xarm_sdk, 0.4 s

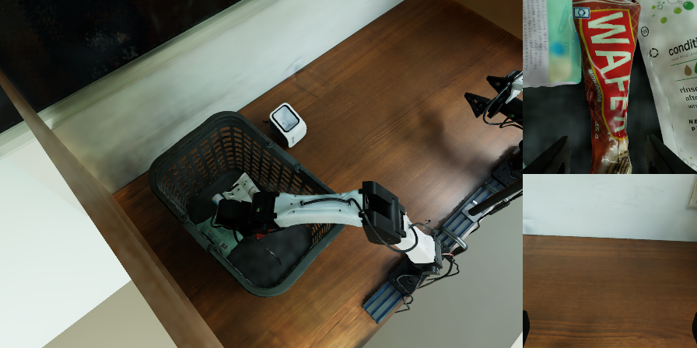R 243 -263 170, 99 -6 -12, -5 -100 5, 100. L 403 538 74, 39 -13 -91, 0 -99 15, 49. Camera 121 720 1011, 35 -28 -89, -64 -77 -1
right.set_servo_cartesian([243.2, -262.6, 170.4, 156.2, -82.8, 20.8])
right.set_gripper_position(844)
left.set_servo_cartesian([403.0, 537.9, 73.7, 171.0, -22.5, 3.5])
left.set_gripper_position(412)

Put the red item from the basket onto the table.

right.set_servo_cartesian([243.2, -262.6, 170.6, 156.0, -82.8, 21.0])
left.set_servo_cartesian([411.8, 533.6, 54.5, 170.7, -22.7, 3.8])
left.set_gripper_position(403)
